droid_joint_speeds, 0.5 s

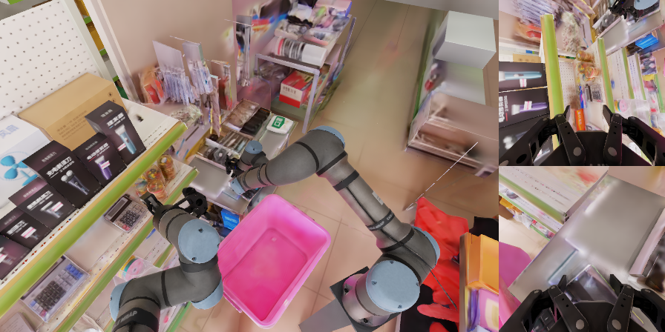R joints -74 -160 -76 -23 108 -55, 756 -136 24, 11 36 -93, 96 -29 0, 88. L joints -99 -76 -141 -3 116 70, 453 215 526, 75 32 -58, -53 -23 -82, 71. Camera 16 107 1186, 56 -26 -79, -42 -91 0

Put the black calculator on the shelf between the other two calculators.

[-0.08, -0.01, 0.04, -0.06, 0.02, -0.08, 0.00, 0.01, 0.09, 0.03, -0.10, -0.05, 0.04, 0.15]
